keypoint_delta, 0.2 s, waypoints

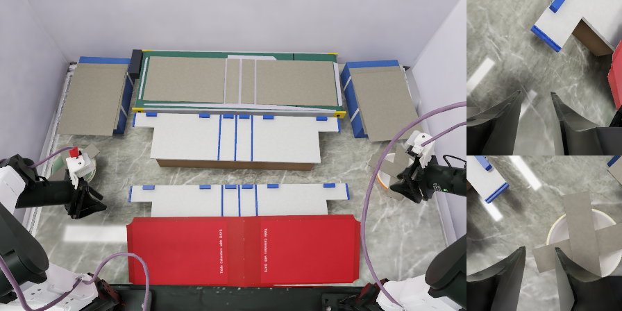R 409 786 283, -58 68 44, 62 2 79, 36. L -341 834 247, 74 62 27, 55 -32 -77, 35. Camera 914, 0 91 41, 100 0 0

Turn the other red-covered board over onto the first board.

R490543449463464447463514443 L517521443527445461536491447
